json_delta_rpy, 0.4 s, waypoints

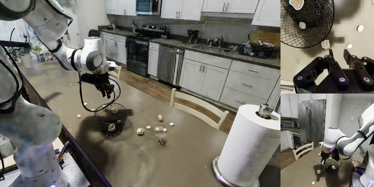R 423 208 133, 18 4 -98, -30 95 -1, 32. Camera -11 -507 590, 63 62 -47, 72 -70 4

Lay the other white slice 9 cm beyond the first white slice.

{"arm": {"position": {"x": -20.0, "y": -66.2, "z": 14.2}, "rotation": {"roll": 0.7, "pitch": 0.8, "yaw": -9.2}}}
